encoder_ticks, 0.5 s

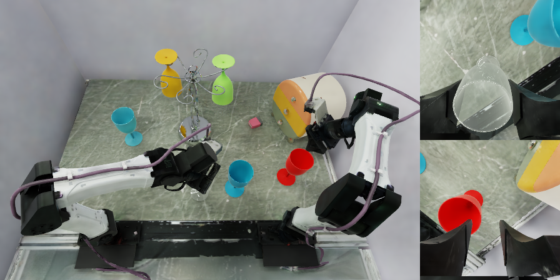R joints -28 83 81 -79 -30 -74, 259 -380 209, 38 38 -85, 74 -67 3, 44. L joints -67 84 63 -38 -15 -26, 160 3 138, 42 -37 -83, -60 -80 5, 68. Camera -124 -4 854, 52 -4 -86, -1 -100 4
1731,2992,2974,1154,1705,1210,44,1284,3002,2767,1612,1882,1747,68

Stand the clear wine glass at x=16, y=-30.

1717,2979,2961,1127,1703,1189,43,1284,3002,2744,1633,1835,1743,26
